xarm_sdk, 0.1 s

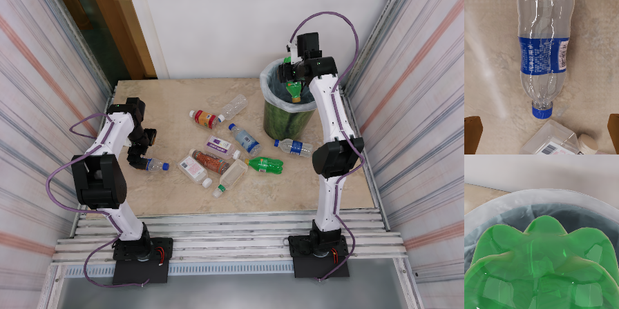R 553 -228 297, 71 5 -70, 15 -99 8, 56. L 322 307 119, -1 0 -100, 99 -14 -1, 91. Camera -161 -1 969, 49 -1 -87, -2 -100 0
right.set_servo_cartesian([552.8, -228.4, 296.7, 173.7, -44.9, 13.3])
right.set_gripper_position(515)
left.set_servo_cartesian([322.3, 307.3, 118.8, -179.6, 0.1, 82.1])
left.set_gripper_position(831)

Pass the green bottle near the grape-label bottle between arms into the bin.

right.set_servo_cartesian([545.4, -237.4, 201.3, 185.7, -29.8, -6.2])
right.set_gripper_position(142)
left.set_servo_cartesian([322.4, 307.3, 118.9, -179.6, 0.1, 82.1])
left.set_gripper_position(839)
